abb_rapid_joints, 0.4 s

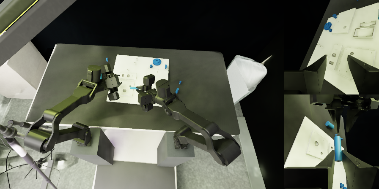R joints 35 58 22 12 -17 -69, 239 -21 146, 55 74 -39, 58 0 81, 10. L joints -19 66 31 2 21 57, 303 86 134, 63 -58 -52, -75 -29 -59, 36. Camera -190 -45 887, 47 0 -88, 3 -100 1
T_ROB_R: MoveAbsJ [35.0,58.4,22.1,12.2,-16.7,-69.3], vmax, fine, tool0;
T_ROB_R: g_MoveTo 9.8;
T_ROB_L: MoveAbsJ [-18.8,66.3,31.1,1.5,20.6,56.9], vmax, fine, tool0;
T_ROB_L: g_MoveTo 36.5;

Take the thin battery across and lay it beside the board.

T_ROB_R: g_MoveTo 0.0;
T_ROB_L: MoveAbsJ [-30.0,48.4,22.9,-0.1,22.2,71.2], vmax, fine, tool0;
T_ROB_L: g_MoveTo 36.7;
